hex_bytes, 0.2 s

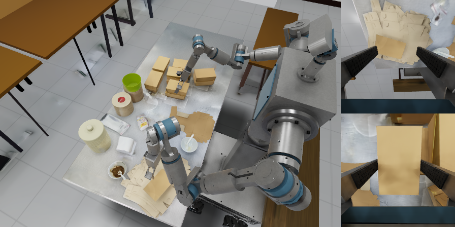R 45 1016 897, -30 95 8, 29 1 96, 92. L -67 921 299, -1 100 1, 45 0 89, 93. Camera 1105, 0 83 56, 100 0 0

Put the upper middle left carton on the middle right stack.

8018038047F07F57F9125800800800800800800012
